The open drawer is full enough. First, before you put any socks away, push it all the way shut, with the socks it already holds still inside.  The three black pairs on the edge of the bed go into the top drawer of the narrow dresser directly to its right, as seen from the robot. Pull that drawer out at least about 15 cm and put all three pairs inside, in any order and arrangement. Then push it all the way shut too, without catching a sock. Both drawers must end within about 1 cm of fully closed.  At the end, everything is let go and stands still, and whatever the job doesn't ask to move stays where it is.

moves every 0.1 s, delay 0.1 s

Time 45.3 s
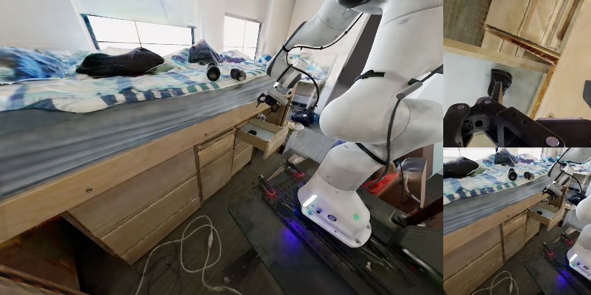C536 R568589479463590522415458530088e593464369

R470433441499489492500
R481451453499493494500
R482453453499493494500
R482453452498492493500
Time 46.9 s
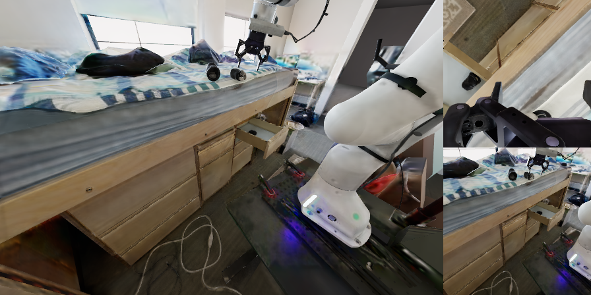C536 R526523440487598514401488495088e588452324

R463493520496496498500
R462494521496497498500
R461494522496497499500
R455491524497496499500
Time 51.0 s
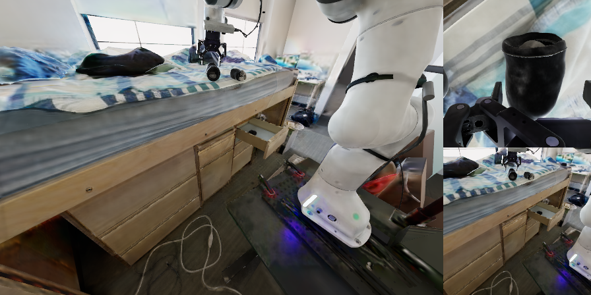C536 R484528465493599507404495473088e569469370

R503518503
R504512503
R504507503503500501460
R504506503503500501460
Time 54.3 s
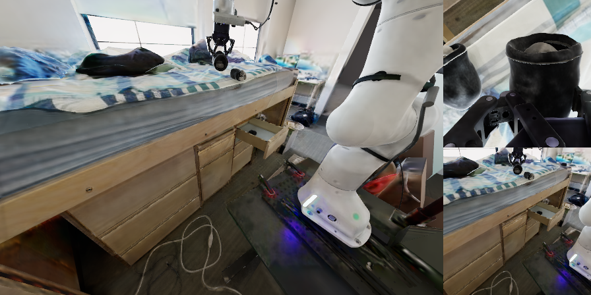C536 R498520461493599510403495476050e576461359

R539508477502504503490
R541508476502504503490
R541508475502504504490
R545508474502504504490
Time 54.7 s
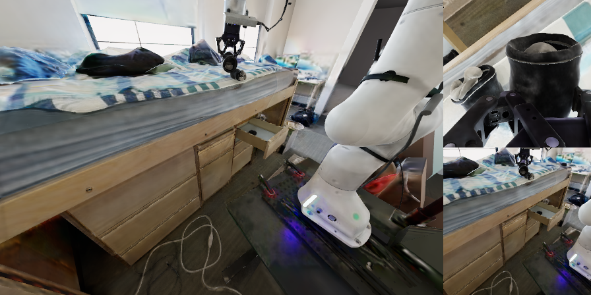C536 R509521455492599510402495479050e581456348

R538507479502504504490
R539507479503504504490
R539508478503505504490
R543509477503505504490
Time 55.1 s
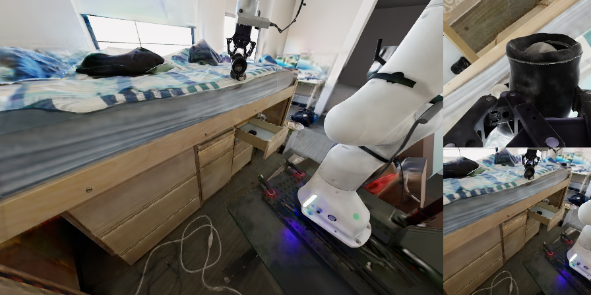C536 R521521450492599511402494482050e585453337

R536508481503504504490
R537512485503505505490
R538516490503506505490
R543521492503507506490
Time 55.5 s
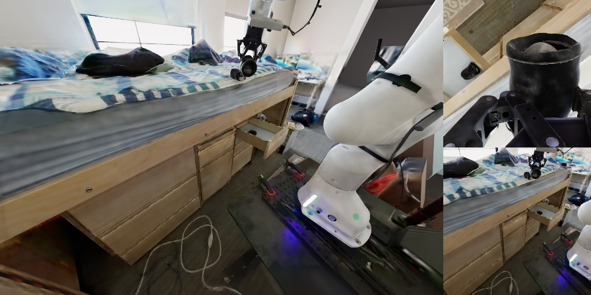C536 R532523445490599513401492486050e587452328

R534519495503506505490
R531523502504507505490
R527527509504507506490
R528533514504508506490
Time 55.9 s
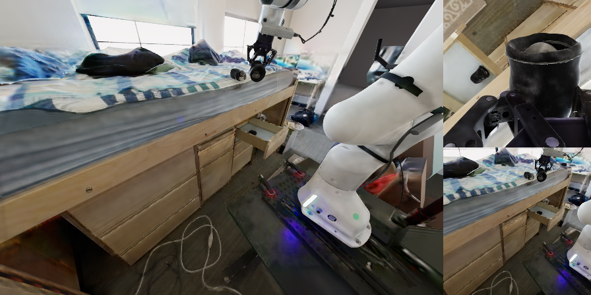C536 R542529446489598515401490491050e589452323

R523528513503507505490
R521530517503508505490
R518531522504508506490
R519536527504509506490
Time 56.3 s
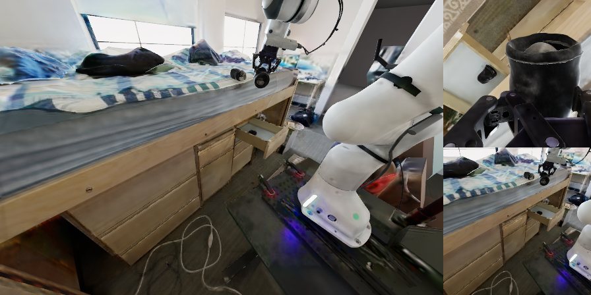C536 R550536450487597518401487498050e590452324

R515532523503507505490
R516534525502507505490
R516534527503508506490
R519537530503509506490
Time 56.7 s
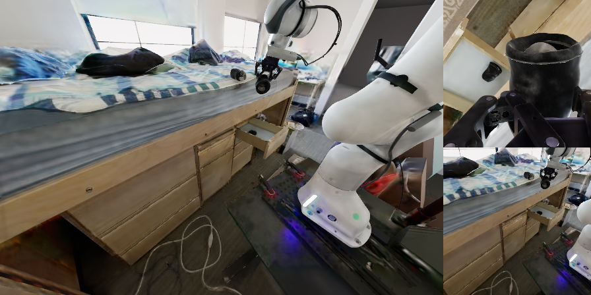C536 R555545456485597521401484504050e590452329

R517532525503508505490
R517533525503508505490
R518533527503508506490
R520536529503509506490
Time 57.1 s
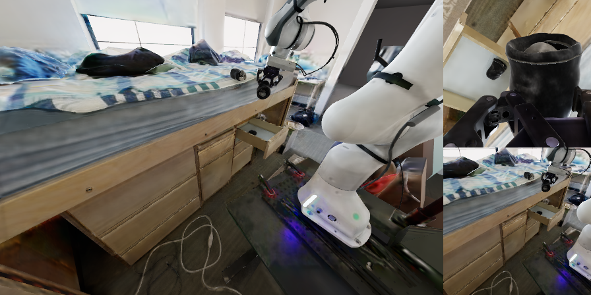C536 R560554463483596524403480511050e590452337

R518531524503508505490
R518533525503508504490
R518534527503508505490
R520536530503509505490
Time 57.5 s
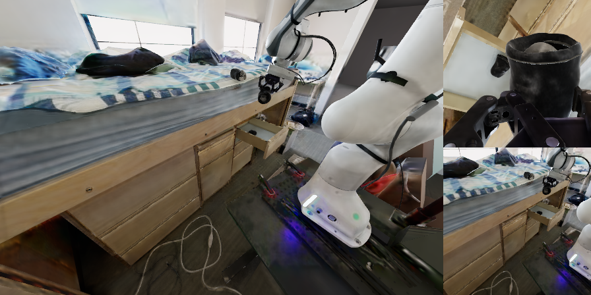C536 R566562469482595527404477517050e590454345

R518530527503508505490
R519531529503508504490
R520532531503509505490
R522535534504510505490
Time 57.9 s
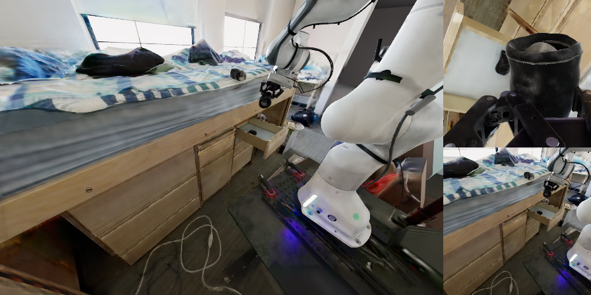C536 R571571475481594530407473523050e591456353

R519530529503508504490
R520532530503508504490
R520533532503509504490
R523536535504510505490
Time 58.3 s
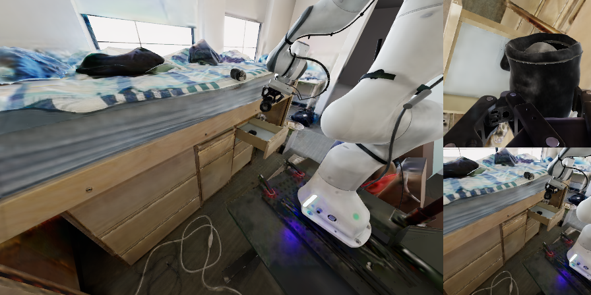C536 R576580481480592533409470529050e592460362

R519531530503509504490
R520533530503509504490e504522536
R520533531504509504490
R522536534504510505490
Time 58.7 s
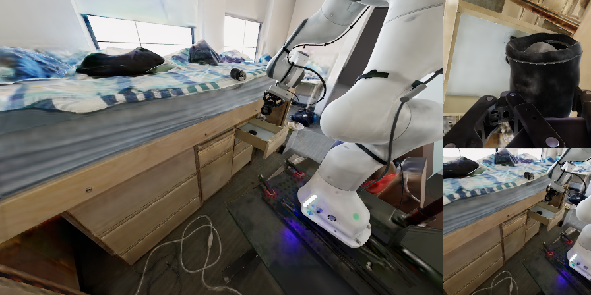C536 R582588488479591536413466535050e594465371

R520531529503508504490
R521533530503509504490
R522534532504509504490
R523537534504510504490
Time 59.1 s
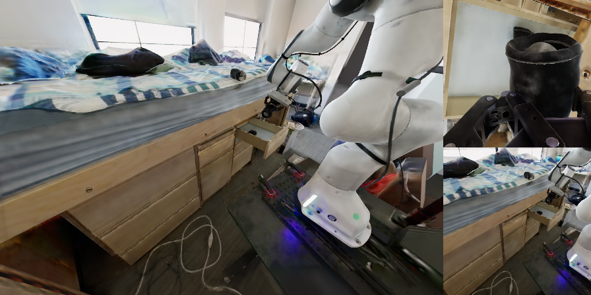C536 R587597495479590539416463540050e596471379

R520532528504509504490
R521534529504510504490
R522535530504510504490
R524537533504511504490
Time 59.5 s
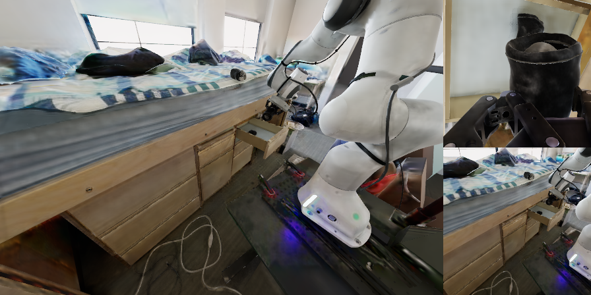C536 R593605502479588542420460545050e599479387

R520532528503509504490
R521533529503510504490
R522535531504510504490
R525537533504511504490
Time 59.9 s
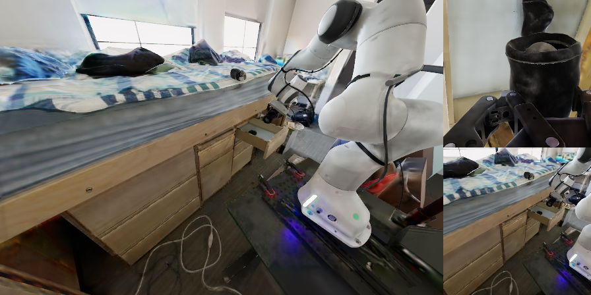C536 R598614508479587544425457550050e603488393

R521532528504510504490
R522535528504510504490
R522536530504510504490
R523539532504511504490
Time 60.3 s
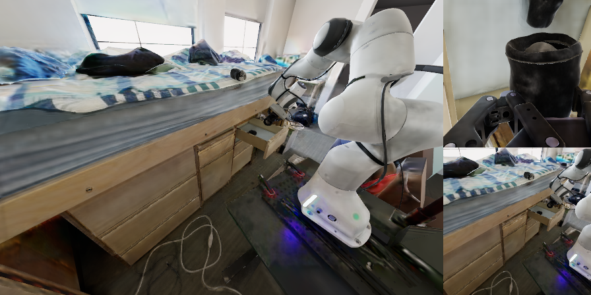C536 R603623515480586547429454554050e606498398

R520533528504510504490
R517537528504509504490
R513540529503509503490
R511544531503509503490e497560516
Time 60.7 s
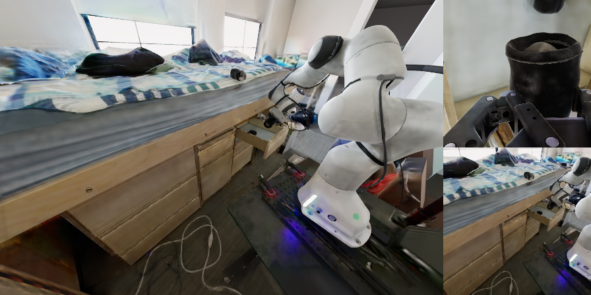C536 R607632521480585549433452556050e607509402

R509539526503508503490
R505542526502507502490
R502543526501506502490
R500542526501506502490
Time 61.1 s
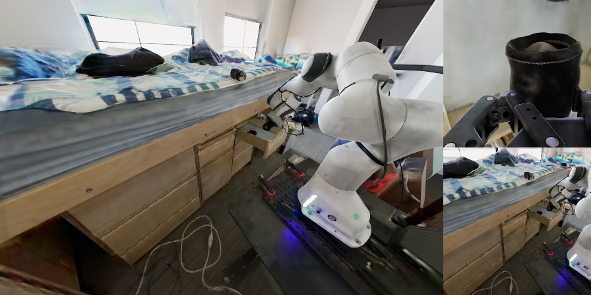C536 R608642527480584551435450557050e606522405

R499540524501505501490
R501530518501505501490
R502526516501504501490
R504523514501504501490
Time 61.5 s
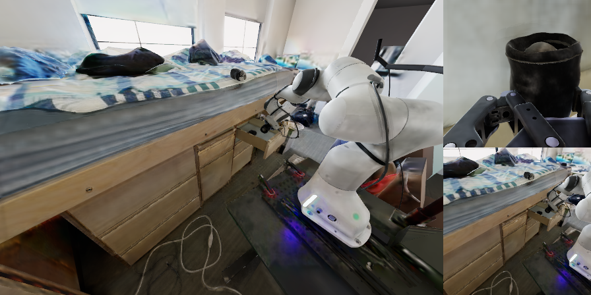C536 R606650532481583552435450557050e603534407

R504521513500504501490
R505520511500504501490
R505517508500504501490
R504516507500504501490
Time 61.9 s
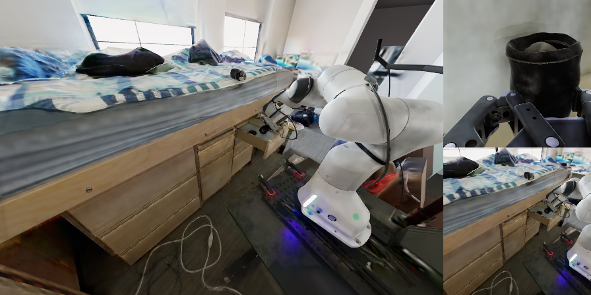C536 R605654535481583552435450557050e601541407

R504515506500505501490
R504515506500505501490
R504516506500504501490
R504515505500504501490
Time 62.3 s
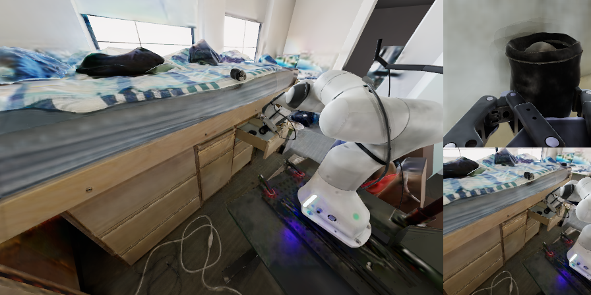C536 R605656537481583552435449557050e600546406

R505514504500504502538
R506512501500504502538
R506512500500504501538
R507511498499504501530
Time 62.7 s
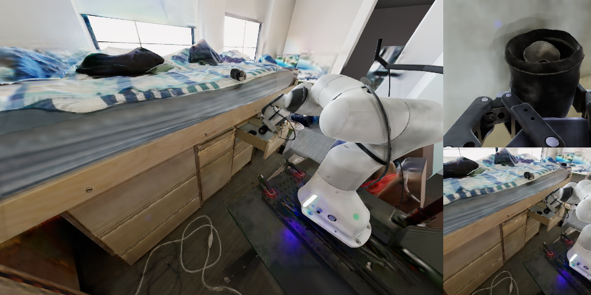C536 R605657538481583553436449557067e600550406

R506509498499504501521
R505507499499503501512
R504505499
R502502500
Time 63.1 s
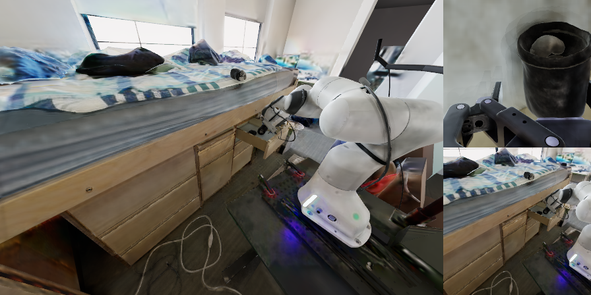C536 R606659538481583552438449559087e600552405

hold
hold
hold
hold
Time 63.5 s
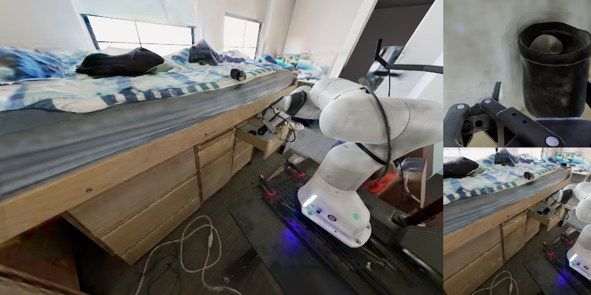C536 R606659538481583553438449559087e600551405

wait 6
R504480488
R508460476
R510441465e523393505
R508426455499498500500
R500443454497496501500
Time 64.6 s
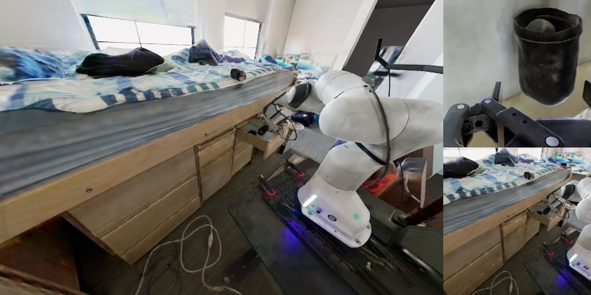C536 R612645540484580558439446558087e603539406

R486457434492492499500
R478466425491489497500
R472453430493486493500
R477456447496488495500
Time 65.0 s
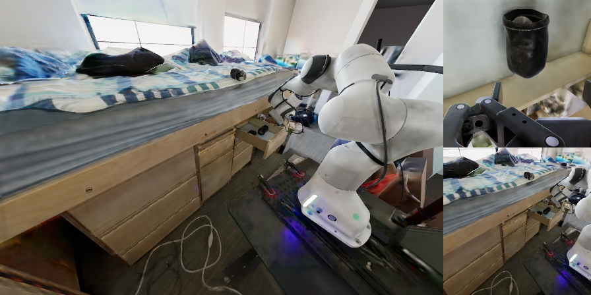C536 R609634528480583552434449556087e607516404

R475447449497486493500
R473444449497483492500
R469440446496479491500
R465435443495477490500
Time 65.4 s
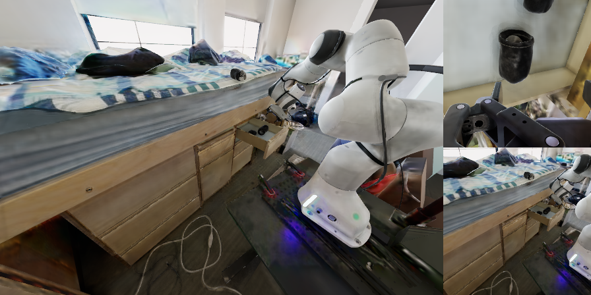C536 R602619519478585548424454547087e605498398

R475451453496482492500
R476451452496482492500
R475450451496480491500
R472445448496478490500
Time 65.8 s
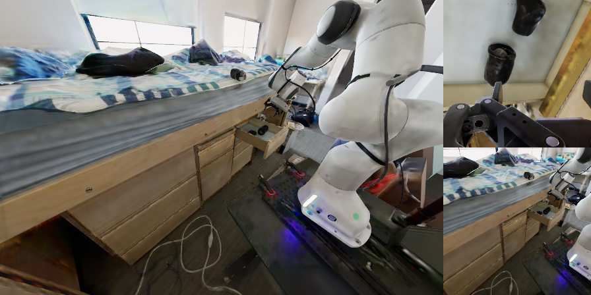C536 R593604509476588540414462534087e600482389

R469437447497476489500
R467434446497476489500
R467433445497475489500
R467434445497476490500
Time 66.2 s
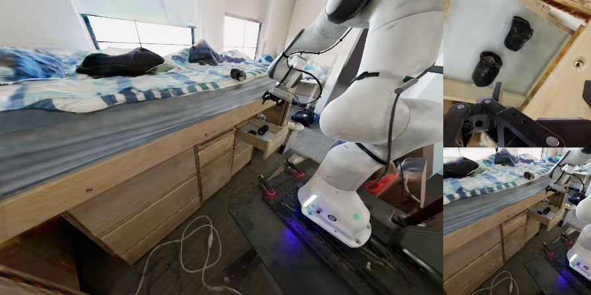C536 R584587498477592531405472513087e595470377

R468435447497476490500
R469437448498476490500
R469438449498476490500
R468438450498476490500
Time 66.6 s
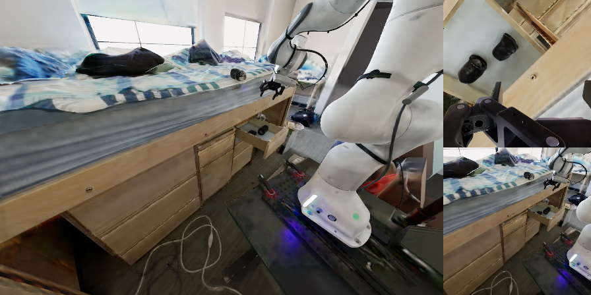C536 R574568486480595522402481492087e592460363

R468438452498476491500
R467439453499475491500
R465439456499475491500
R462440460499474491500
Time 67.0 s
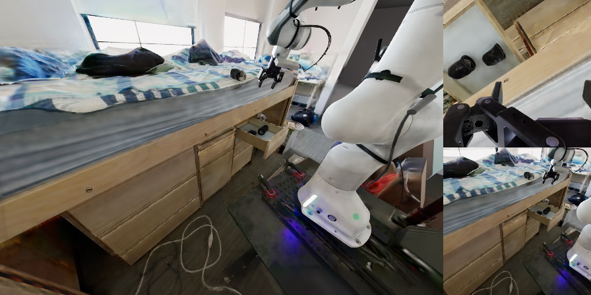C536 R565550474485598515405490472087e590455350

R455441470499475492500
R450443479499475492500
R442449493499477493500
R437455505499478494500
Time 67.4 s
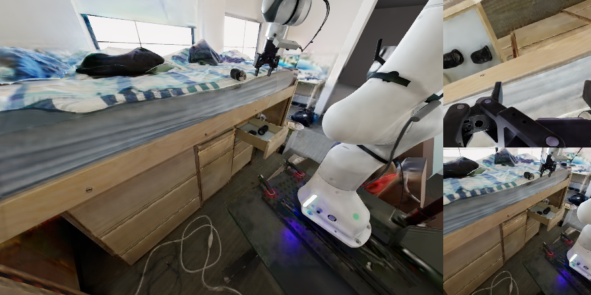C536 R552532465491599510412497452087e588454344

R439467516499482495500
R443477524498485497500
R449486528498488498500
R460492525498491499500
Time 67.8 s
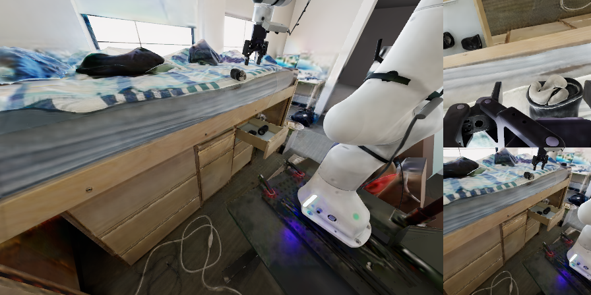C536 R537523467495600508420501440087e585455349

R464493523499493499500
R467492519499494500500
R468491516499494500500
R470491514500494500500
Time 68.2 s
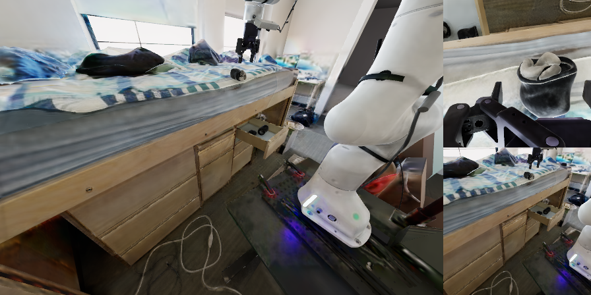C536 R530521472497600507423502437087e582459358

R473492512500495500500
R476494510500496501500
R478494509500496501500
R479495508500496501500
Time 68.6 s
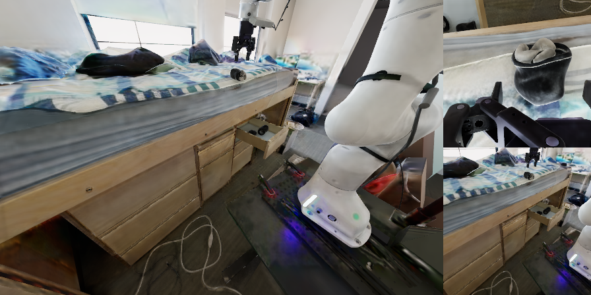C536 R526520475497600506424502435087e580461362

R479495507500496501500
R479495507500496501500
R481496505500496501500
R484497504500497501500
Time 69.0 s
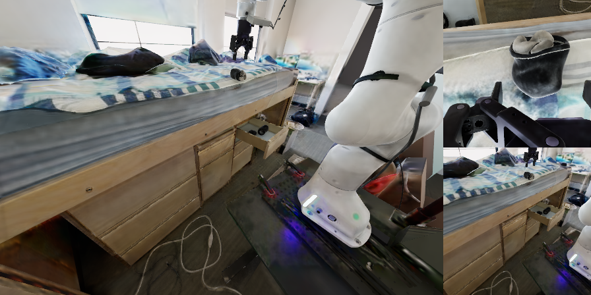C536 R524519476498600506425503434087e579463365

R486498503500497501500
R487498502500497501500
R488498502500497501500
R488498501500497501500
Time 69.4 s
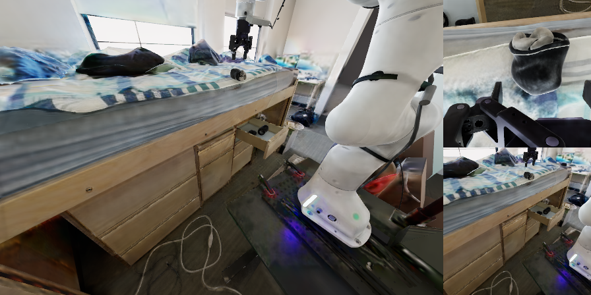C536 R523519476498600506425502434087e578464366

R490498501
R493499501
R497499501
hold
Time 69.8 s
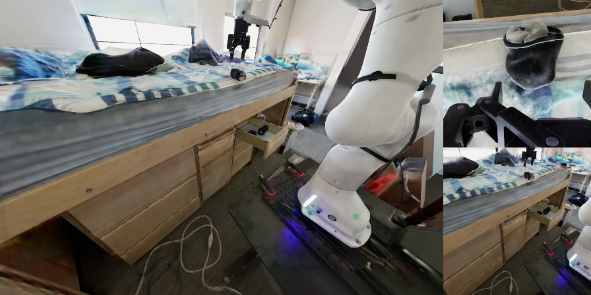C536 R520518477497600506426502433087e578465367

hold
hold
hold
R503511500
R504521501500501500500
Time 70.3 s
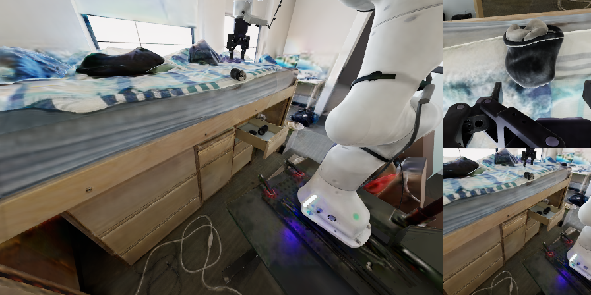C536 R520518477497600506426502432087e578465368

R504531502
R504537503
R504537503
R504535503
